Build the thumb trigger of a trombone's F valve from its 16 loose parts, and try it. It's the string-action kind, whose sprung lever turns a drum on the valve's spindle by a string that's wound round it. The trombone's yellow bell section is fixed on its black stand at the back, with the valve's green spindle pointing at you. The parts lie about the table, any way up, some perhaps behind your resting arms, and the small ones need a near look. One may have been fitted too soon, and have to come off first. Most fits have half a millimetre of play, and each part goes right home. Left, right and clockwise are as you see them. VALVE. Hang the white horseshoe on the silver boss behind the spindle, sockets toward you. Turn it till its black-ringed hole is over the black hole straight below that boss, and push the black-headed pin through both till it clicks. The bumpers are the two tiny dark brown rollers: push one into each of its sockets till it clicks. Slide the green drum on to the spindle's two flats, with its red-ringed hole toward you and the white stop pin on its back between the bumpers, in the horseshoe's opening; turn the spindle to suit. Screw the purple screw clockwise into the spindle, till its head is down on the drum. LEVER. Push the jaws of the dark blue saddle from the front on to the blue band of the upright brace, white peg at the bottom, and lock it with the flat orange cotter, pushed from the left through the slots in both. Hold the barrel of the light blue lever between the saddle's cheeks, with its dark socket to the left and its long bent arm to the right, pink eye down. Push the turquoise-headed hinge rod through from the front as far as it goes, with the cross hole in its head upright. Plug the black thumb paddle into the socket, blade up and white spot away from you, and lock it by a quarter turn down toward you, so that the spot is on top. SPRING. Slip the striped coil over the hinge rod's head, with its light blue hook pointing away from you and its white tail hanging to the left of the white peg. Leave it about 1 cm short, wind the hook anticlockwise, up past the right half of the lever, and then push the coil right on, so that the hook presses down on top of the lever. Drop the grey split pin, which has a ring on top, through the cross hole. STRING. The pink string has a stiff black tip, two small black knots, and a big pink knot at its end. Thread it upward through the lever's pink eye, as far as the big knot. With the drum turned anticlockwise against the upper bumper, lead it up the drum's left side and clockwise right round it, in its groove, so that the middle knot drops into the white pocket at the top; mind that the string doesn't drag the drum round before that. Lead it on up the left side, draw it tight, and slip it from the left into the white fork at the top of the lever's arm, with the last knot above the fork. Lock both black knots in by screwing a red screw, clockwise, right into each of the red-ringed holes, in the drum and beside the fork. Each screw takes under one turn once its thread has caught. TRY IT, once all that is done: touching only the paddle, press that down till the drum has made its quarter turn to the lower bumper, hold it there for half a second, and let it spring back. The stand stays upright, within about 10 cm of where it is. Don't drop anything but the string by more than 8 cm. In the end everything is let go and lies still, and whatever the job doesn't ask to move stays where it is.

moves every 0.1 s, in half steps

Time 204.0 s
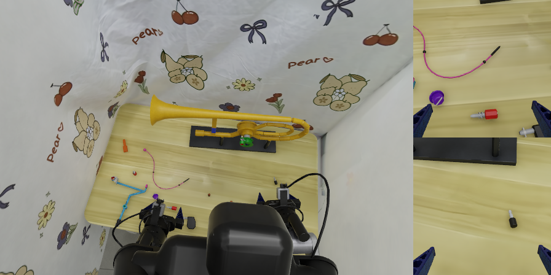C566 R571799324491561578600503508104e577751206 L465797310520558579597498476104e439733195

R494506502e502502506
R481522511496498496500e507510522
R463540522492496493500e513520543
R454548531491494489500e516524557
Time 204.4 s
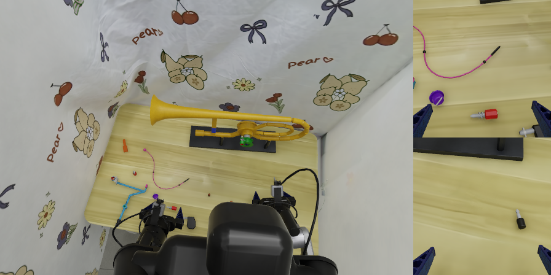C566 R567804328494565576600499509104e578754211 L465797310520558579597498476104e439733195

R450546535493494482500e516524567
R456538539497494478500e516522569
R462524540501492478500e514516565
R474514532503494480500e509512554
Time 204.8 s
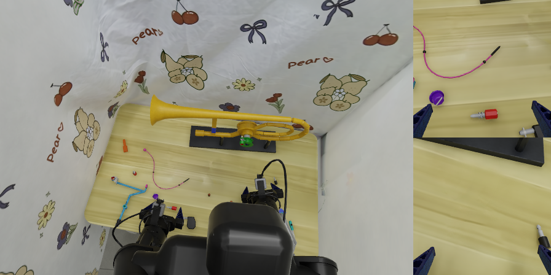C566 R560811336502566575598484512104e581758223 L465797310520558579597498476104e439733195

R483506521503496486500e506506534
R492504506500498494500e503502514
hold
hold
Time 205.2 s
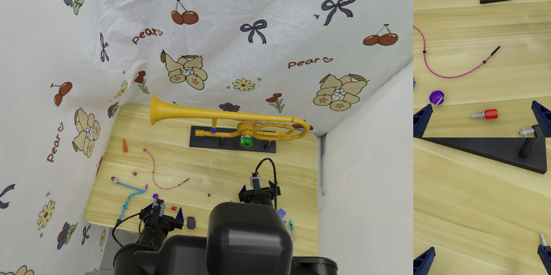C566 R558811337504565576597480513104e582758228 L465797310520558579597498476104e439733195

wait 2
R498500504502500498500e502500504
R495500512503498492500e505502518
R490496525507496486500e506504534
R488488539513496477500e507504548
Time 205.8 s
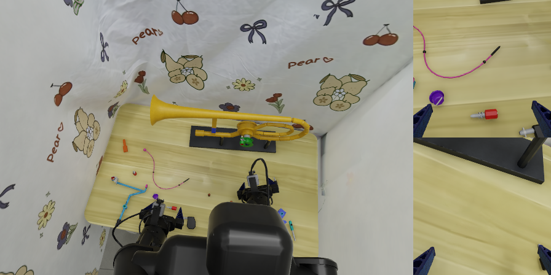C566 R557810342508561579595471512104e583759232 L465797310520558579597498476104e439733195

R485478551520496471500e510502561
R480462559528494468500e510500567
R476444564534490466500e510496569
R472428564540486467500e510492569
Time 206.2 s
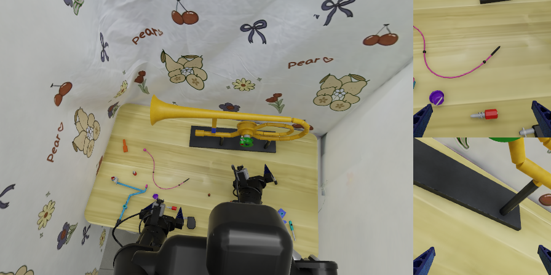C566 R554800354516538591585448507104e585758246 L465797310520558579597498476104e439733195

R466416560544484469500e510488567
R461416551544484473500e508486562
R460424537541484479500e505486554
R467442524531486484500e504488538
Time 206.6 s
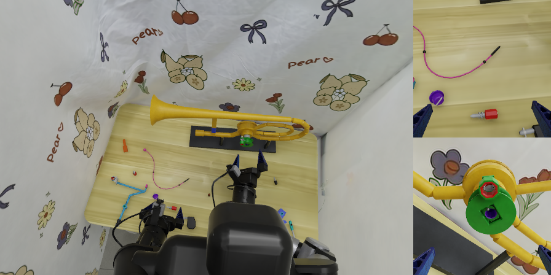C566 R546782364510505599575433496104e586756258 L465797310520558579597498476104e439733195

R479464513517490489500e501492522
R492488504506496496500e501496508
hold
hold
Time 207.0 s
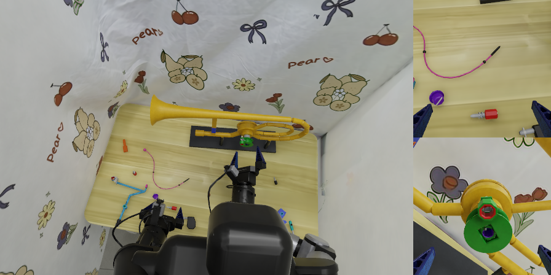C566 R544780365507500600572431495104e587755260 L465797310520558579597498476104e439733195

hold
hold
R498496504500500498480
R499494508500502496480
R499494510500502498473
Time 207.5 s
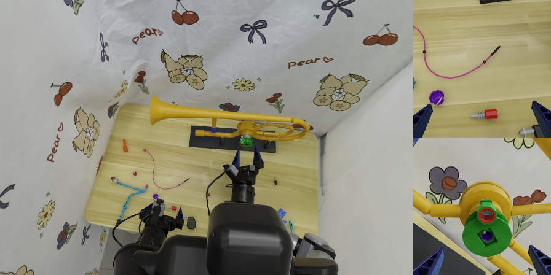C566 R544779366507500600571430495081e586755261 L465797310520558579597498476104e439733195

R501496512500500498482
R501498520500500498491
R501500522
R501498520
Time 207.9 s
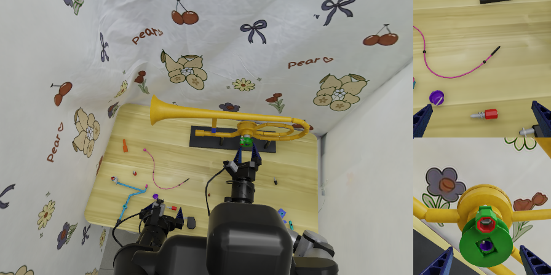C566 R544778370507500600570429495068e585754263 L465797310520558579597498476104e439733195

R501500510
R499500508
R499502510
R501500514
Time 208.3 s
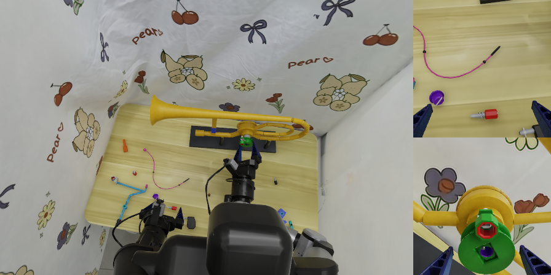C566 R545778372507500600570429495068e585754264 L465797310520558579597498476104e439733195

R501500514
R499500512
R499500508
hold
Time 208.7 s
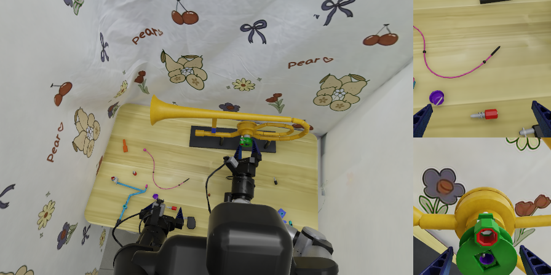C566 R545778374507500600570429495068e584754265 L465797310520558579597498476104e439733195

hold
R498500500500500502460
R498500500500500502460
R500500500500500500460
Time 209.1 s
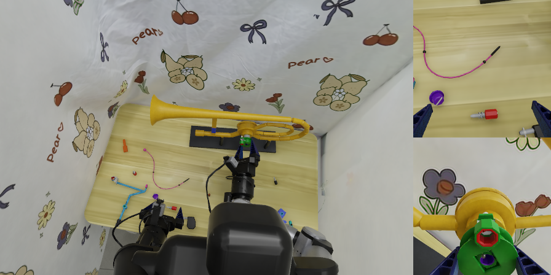C566 R545778374507500600571429495053e584754265 L465797310520558579597498476104e439733195

R500500500500500500460
R500500500500500500460
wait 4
R500500500503500544490
R500500500508500590490
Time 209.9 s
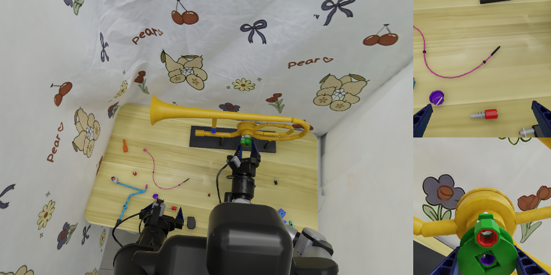C566 R545778374508500600586449493053e584754264 L465797310520558579597498476104e439733195

R500500500508498602490
R500500500506498600490
R500500500506500600490
R500500500508500600490
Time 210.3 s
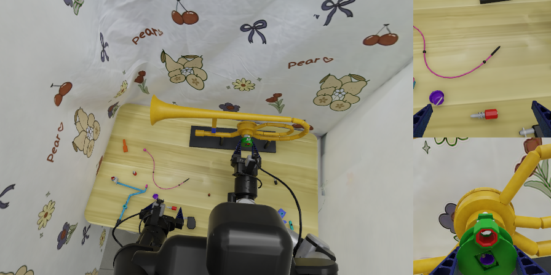C566 R545778374508499600596526493053e586755260 L465797310520558579597498476104e439733195

R500500500508500600490
R500500500506498600490
R500500500506498602490
R500500500508500600490
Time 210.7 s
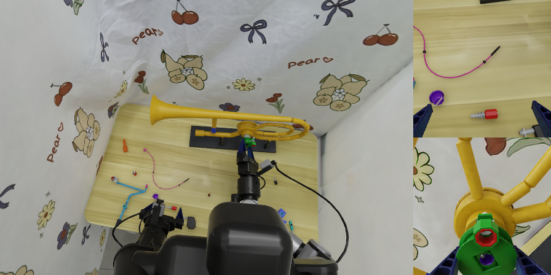C566 R545778374507499600549587497053e586756256 L465797310520558579597498476104e439733195

R500500496503500554490
R499500490501500508490
R499500488
R499500488e510496499
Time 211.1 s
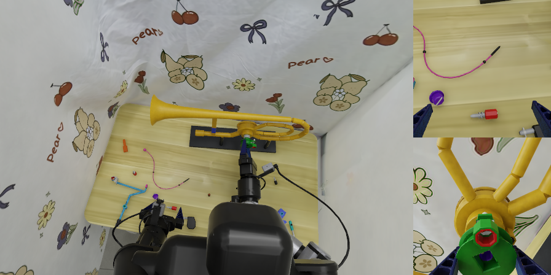C566 R545778372508499600537593498053e586757254 L465797310520558579597498476104e439733195

R499500488e512496501
R499500488
R499500488
R499500486
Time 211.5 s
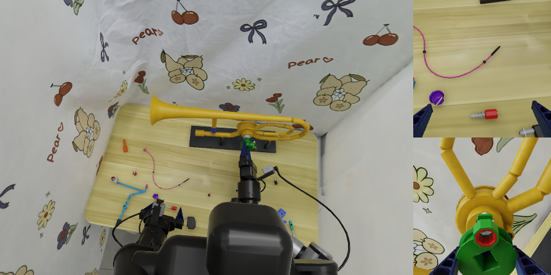C566 R544778370508499600537593498053e587757254 L465797310520558579597498476104e439733195

R499500488
R499500488
R499500486
R499500488
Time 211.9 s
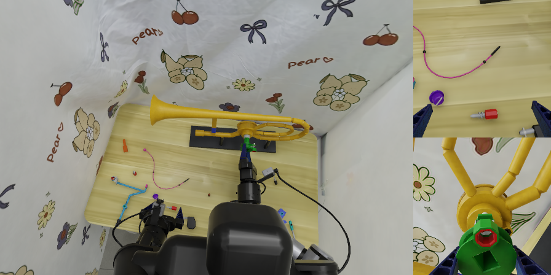C566 R544778368508499600537593498053e588757252 L465797310520558579597498476104e439733195

R499500488
R499498486
R497500486
R497500492
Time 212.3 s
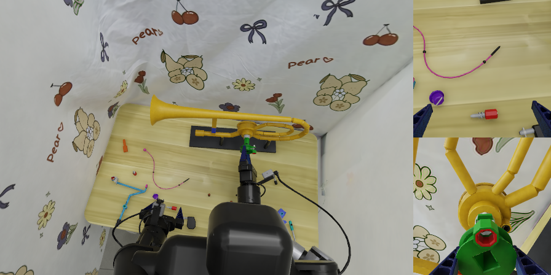C566 R544778366508499600537593498053e588757250 L465797310520558579597498476104e439733195

hold
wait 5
R501504478494498500490
R499508456490498501490
R499520460478496499490
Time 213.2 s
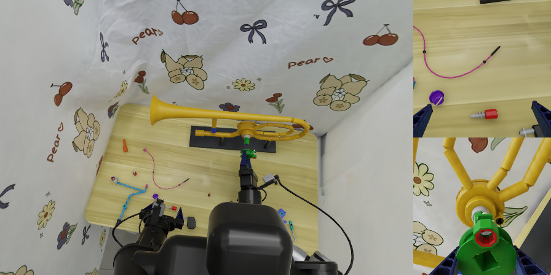C566 R544781360506506600538592492053e591756247 L465797310520558579597498476104e439733195

R502528476466496498490
R505518484466496500490
R505518484466494500490
R507520484466494500490
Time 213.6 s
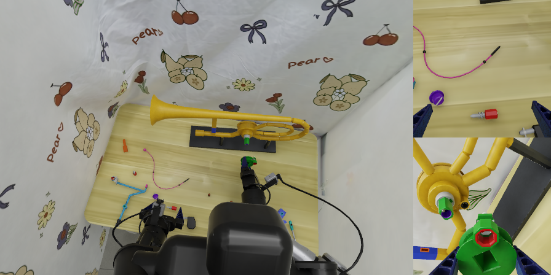C566 R545788355503534594541585468053e597754246 L465797310520558579597498476104e439733195

R505516486468494498490
R503516488468494498490
R503518488466496498490
R505518488466496498490
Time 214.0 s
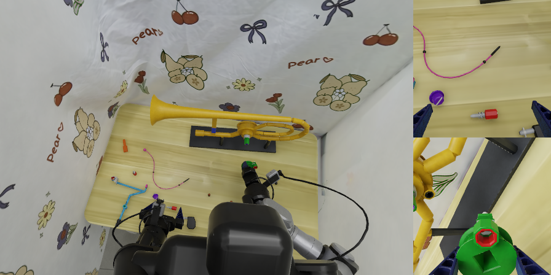C566 R546794350500558581544573447053e601750254 L465797310520558579597498476104e439733195

R505518488466494498490
R507518488466494498490
R507518490468496498490
R511522489468496496490
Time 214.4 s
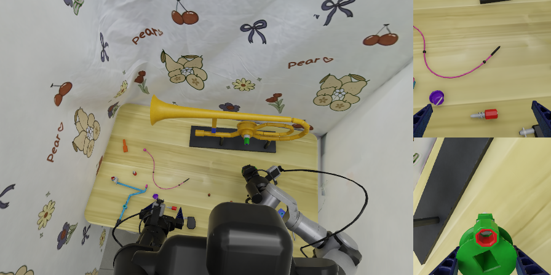C566 R547800346498578562548556432053e603746264 L465797310520558579597498476104e439733195

R509524487466496496490
R509522489466496496490
R507524488464496496490
R509524487464496496490
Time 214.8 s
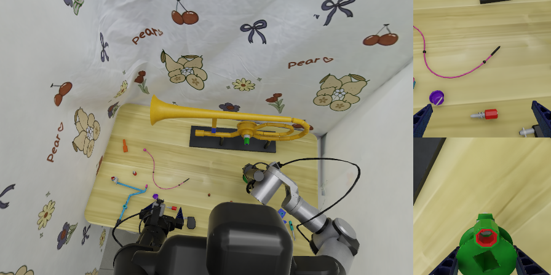C566 R549806341498592538552533422053e601742273 L465797310520558579597498476104e439733195

R507524488466496498490e472492538
R507524488466496498490e468492538
R507526484464498498490
R507526488466498496490
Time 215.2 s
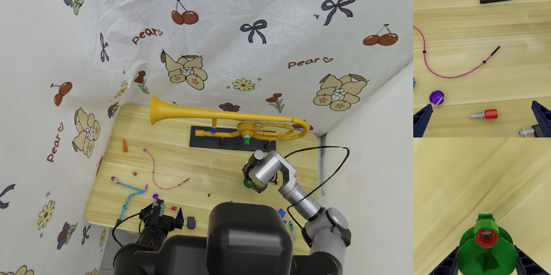C566 R550811337499599513556511418053e595740281 L465797310520558579597498476104e439733195

R505526490472498498490
R504518494482500499490
R502516496492500499490
R498516500
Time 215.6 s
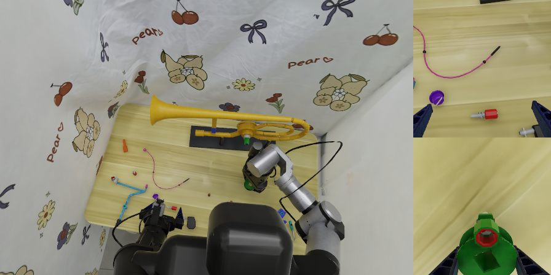C566 R551815336500600501557501418053e591738285 L465797310520558579597498476104e439733195

R498516500e500494506
R498514500e502492506
R502510502
R500510500498500500490
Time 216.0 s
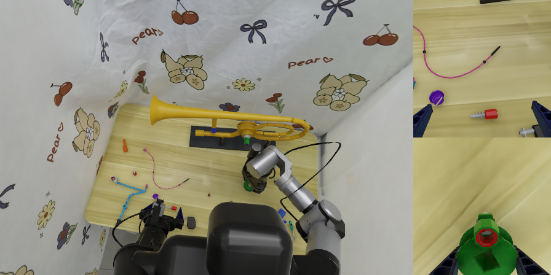C566 R551818336501600501557500418053e591738286 L465797310520558579597498476104e439733195

R500512500
R496510500
R496504500
hold
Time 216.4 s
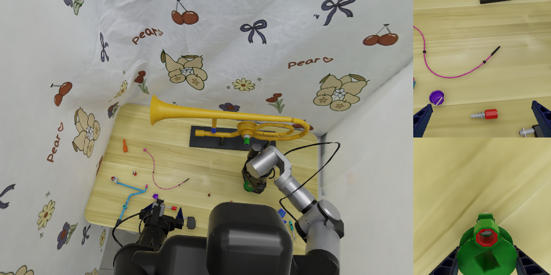C566 R551819336501600500557500418053e590738286 L465797310520558579597498476104e439733195

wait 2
R498504502
R498508502
R500510500
R500510500
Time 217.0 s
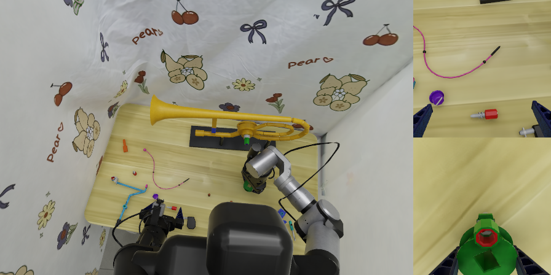C566 R551820336500600500557500418053e589738286 L465797310520558579597498476104e439733195

R500500500
hold
R500498500
hold
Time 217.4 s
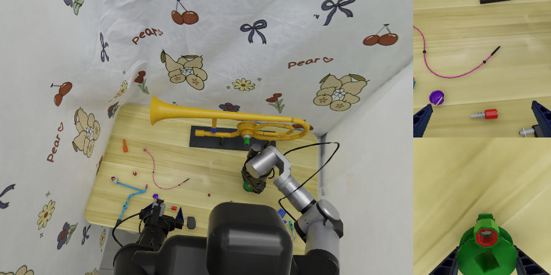C566 R551820336500600501557500418053e589738286 L465797310520558579597498476104e439733195

R502500500500500500514
R502500500500500500510
R500498500500500500508
hold
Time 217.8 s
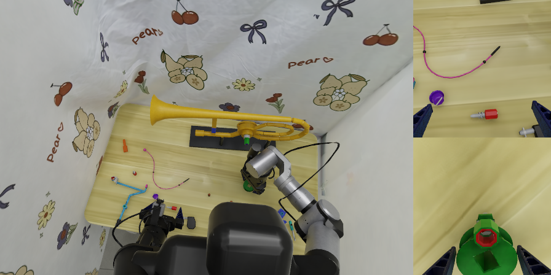C566 R551820336500600501557500418063e590738286 L465797310520558579597498476104e438733195

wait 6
R500482500 L525490514499502492500
R500462500 L548478531499504482500
R500452504 L559470540499506478500
R498472504 L534482524499506490500
